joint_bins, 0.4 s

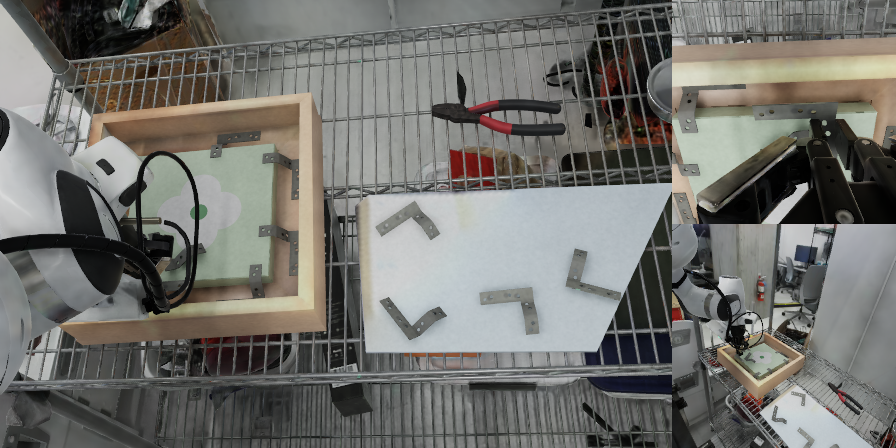R joints 0 37 16 -110 -21 150 27, 623 177 96, 9 1 -100, -6 100 1, 15. Camera 295 -207 866, 44 17 -88, 6 -98 -16

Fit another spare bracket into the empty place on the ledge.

138 132 122 125 124 137 139 1
